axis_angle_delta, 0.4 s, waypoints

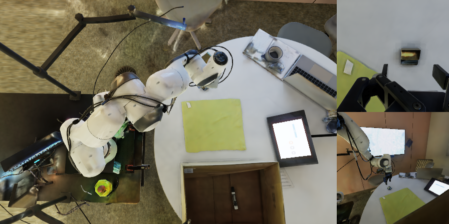R 541 410 94, -3 -1 -100, 76 65 -3, 74. Camera 353 -4 1370, -1 18 -98, 100 6 0

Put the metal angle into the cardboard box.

position: 1.1 0.7 -0.4; rotation: 0.34 -0.94 -0.01 1.5; gripper: 7.4
